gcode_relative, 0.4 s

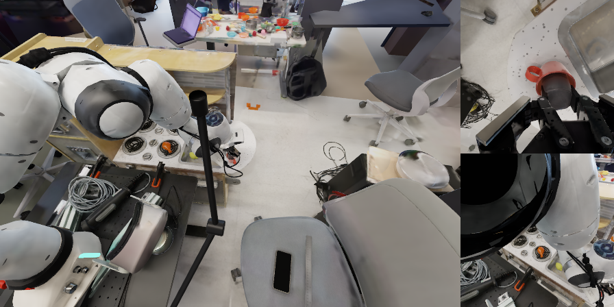R 552 -393 54, 23 -15 -96, 55 84 0, 34. Camera 23 -467 834, 56 9 -82, 16 -99 1

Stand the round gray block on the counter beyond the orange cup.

G91 G1 X-3.5 Y1.7 Z42.3 A0.0 B0.0 C0.0 S0.3
